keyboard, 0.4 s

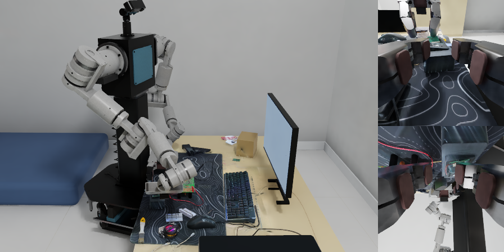R -120 893 1526, -8 57 82, -100 -3 -7, 52. L -166 904 1636, -9 13 -99, -99 3 10, 52. Camera 962, 0 34 94, 100 0 0

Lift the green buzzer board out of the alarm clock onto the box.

R> a4 f1 s2 x1 L> x1
